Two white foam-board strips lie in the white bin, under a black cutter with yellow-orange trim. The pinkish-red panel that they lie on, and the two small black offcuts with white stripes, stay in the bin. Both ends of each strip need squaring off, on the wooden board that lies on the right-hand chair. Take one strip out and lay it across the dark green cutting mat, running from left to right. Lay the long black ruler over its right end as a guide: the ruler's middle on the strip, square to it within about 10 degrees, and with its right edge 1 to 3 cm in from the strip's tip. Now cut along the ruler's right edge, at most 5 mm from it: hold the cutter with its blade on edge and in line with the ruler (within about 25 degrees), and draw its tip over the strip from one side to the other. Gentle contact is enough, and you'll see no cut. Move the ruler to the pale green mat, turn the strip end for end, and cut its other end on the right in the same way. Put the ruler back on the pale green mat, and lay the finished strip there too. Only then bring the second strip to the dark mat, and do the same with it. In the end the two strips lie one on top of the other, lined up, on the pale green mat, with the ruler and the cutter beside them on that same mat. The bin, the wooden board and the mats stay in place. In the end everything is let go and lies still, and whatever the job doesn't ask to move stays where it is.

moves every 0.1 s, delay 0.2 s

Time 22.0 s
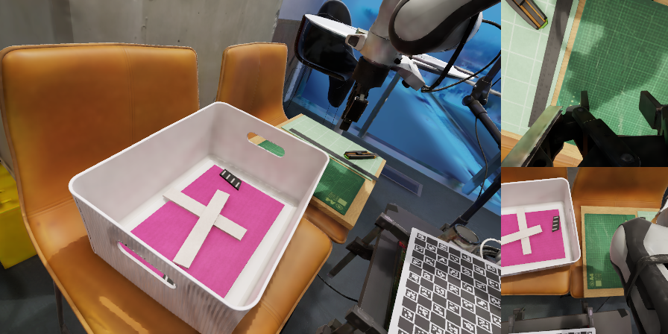C536 R585570405508600506467508406056e632440316

R486473455497517500492
R482472451498519501493
R488475457497515500500
R487476455497515500500
R486477454497517501500
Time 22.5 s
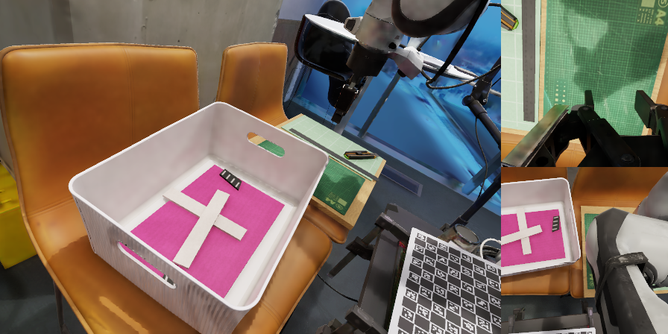C536 R575563396507600506450509414048e631436310

R482477452497519501500
R489480458497515500500
R487482456497515500500
R486484454497516500500
R481486451497518500500
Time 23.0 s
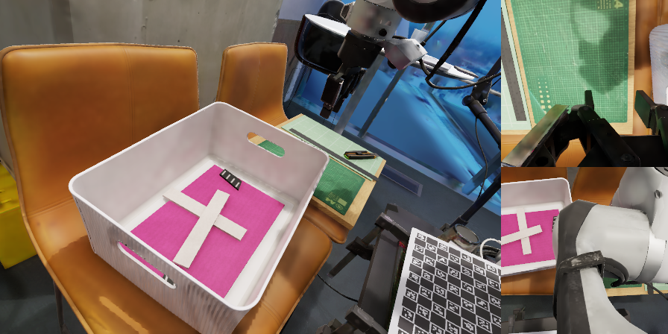C536 R564559387506600506436509424048e629434305

R488487457497514500500
R487490456497515500500
R486493456497517500500
R481496453497519500500
R478501450497520500500
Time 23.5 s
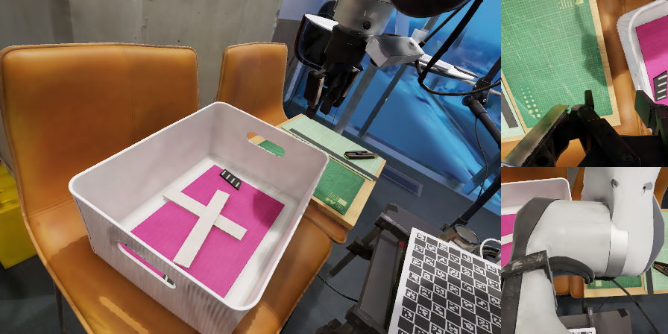C536 R554558377505600507423509436048e626434302

R476507451497520500500
R476511454498520500500
R476515458498520501500
R475518461499520501500
R474519464499521501500
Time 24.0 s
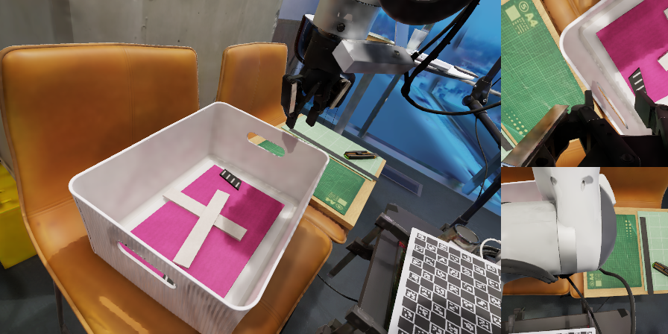C536 R543561364505600506411508455048e622435299

R474522466499521501500
R473523468499520501500
R474524469499520501500
R483516477499515500500
R483517478499515500500
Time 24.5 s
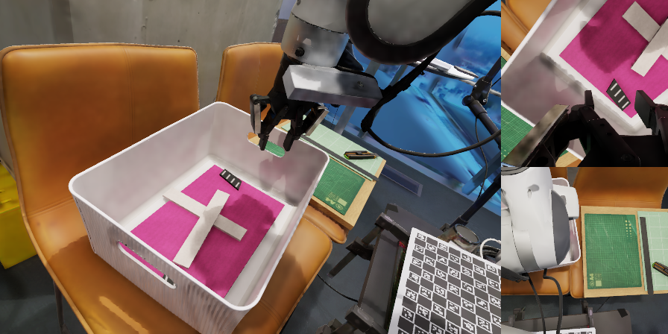C536 R531571352504600506403506477048e614440298

R482518478499517500500
R479522475500519500500
R484517478500515500500
R483519477500515500500
R481520477500516500500
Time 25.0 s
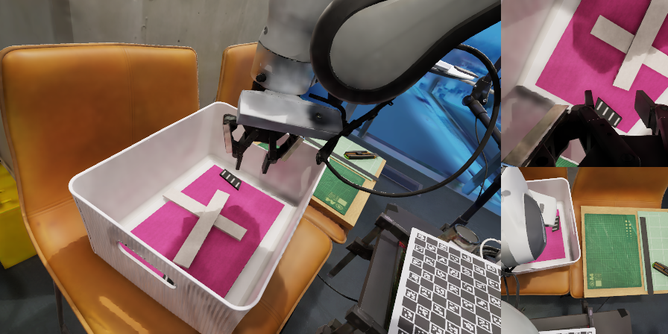C536 R523580345504600507400504496048e606446297

R479522476500518500500
R483516480499515500500
R483518480500515500500
R482520481500515500500
R482520481500515500500
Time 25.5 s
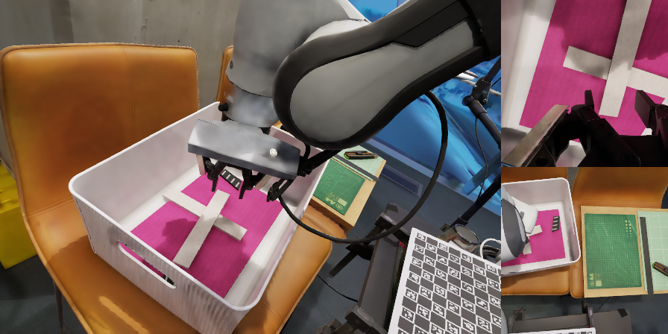C536 R515590337504600507401503513048e598453294

R485516483500513499500
R490516488500510499500
R495514493499507499500
R499512496499505499500
R501509497499504499500
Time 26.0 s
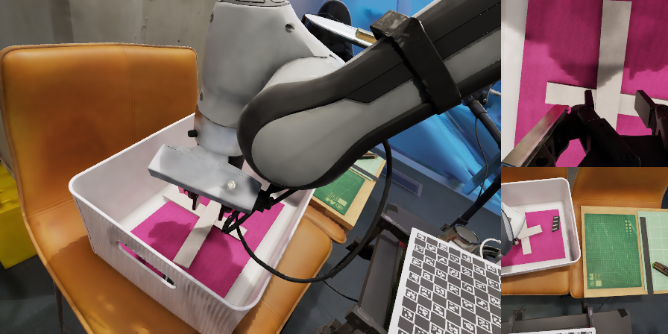C536 R508600331504600508403502526048e592461292

R501506496499503499500
R501502495499503499500
R502500495499503499500
R502499495
R503500495
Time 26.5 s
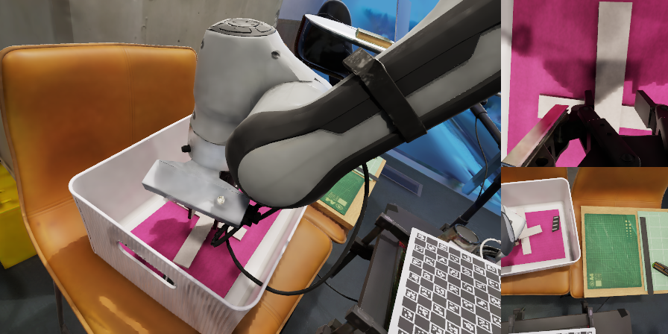C536 R508606331504600508404502528048e590466292

R503500495
R503498495
R503496495
R503493496
R503491496
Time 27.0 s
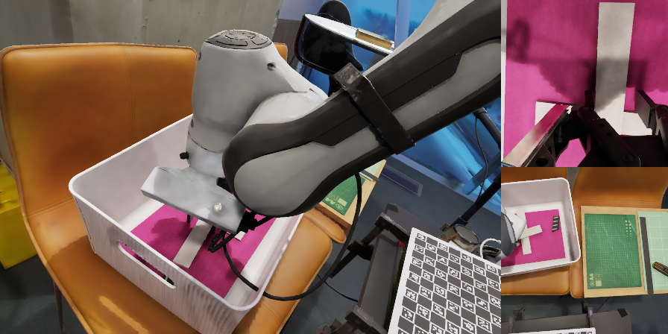C536 R507609331504600508404502528048e589468292

R503491495
R504491495
R504491495
R505492496
R506492497
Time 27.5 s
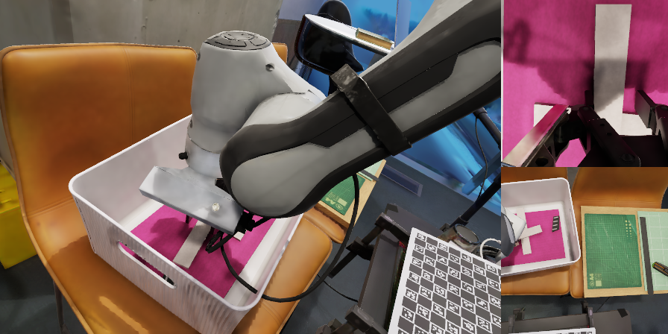C536 R507609331504600508405501530048e589468292

R507494498
R507496499
R506498499
R505500498
R503501498
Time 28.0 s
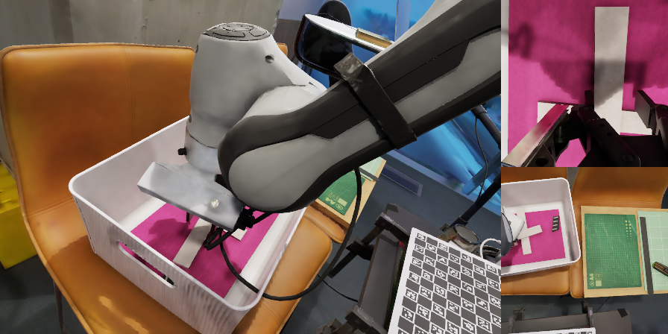C536 R507607331505600507405502531048e589467291

hold
hold
hold
R498500500
R498500500
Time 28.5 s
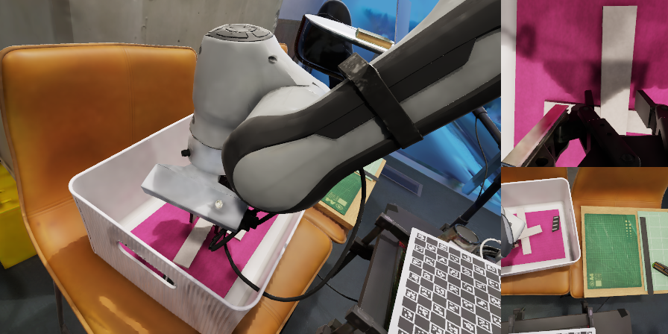C536 R509607330506600507405503531048e589466290

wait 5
R497505500
R496509500500500501500
R496513500
R496518501
R496520502
R495521503
R494517503
